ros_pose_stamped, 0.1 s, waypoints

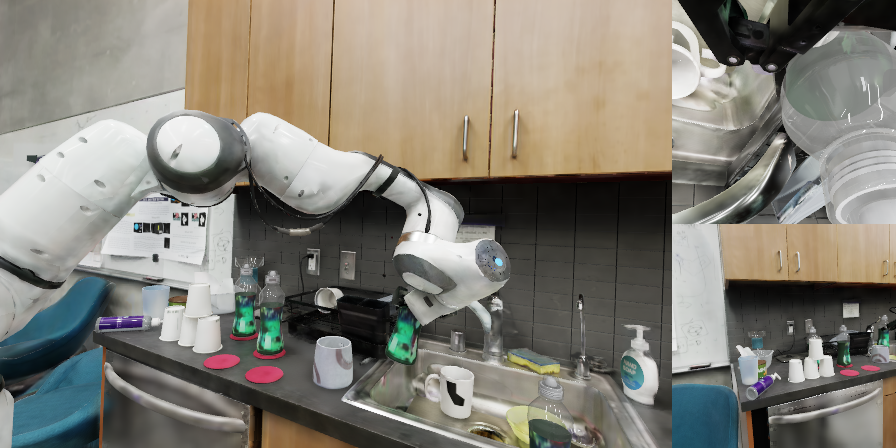R 649 -408 295, 73 50 -46, -43 86 26, 68. Camera -163 -563 499, 91 41 0, 41 -91 4
pose: {position: {x: 0.6486, y: -0.4079, z: 0.2954}, orientation: {x: -0.131, y: 0.845, z: 0.225, w: 0.466}}
gripper: {position: 0.0679}

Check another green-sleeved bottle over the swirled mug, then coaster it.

pose: {position: {x: 0.6166, y: -0.3783, z: 0.3337}, orientation: {x: -0.028, y: 0.836, z: 0.346, w: 0.425}}
gripper: {position: 0.0301}
